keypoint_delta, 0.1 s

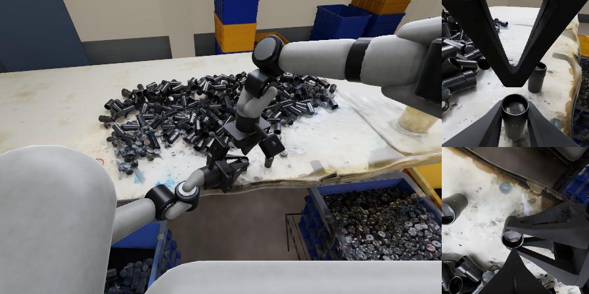R 63 427 412, 0 100 0, -84 0 -55, 0. L 61 469 409, 84 11 53, 53 0 -85, 24. Base. Camera 972, 0 71 71, 100 0 0

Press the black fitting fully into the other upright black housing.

R502501499501501498501501498 L498499500487505520513505480 B500500500
